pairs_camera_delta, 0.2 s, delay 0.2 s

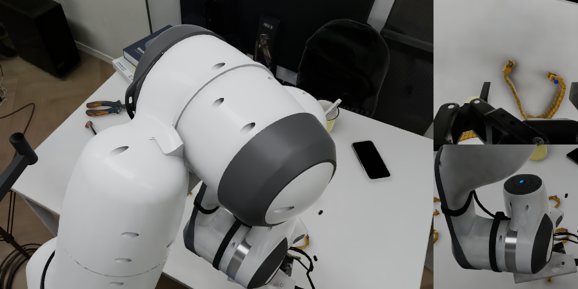R 102 311 911, -1 62 78, -96 -23 17, 89. Camera 962, 0 -62 -79

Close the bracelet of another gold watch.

position x=-4 y=+6 z=+4 rotation rx=+0.8 ry=-6.1 rz=-9.2 grip=-1
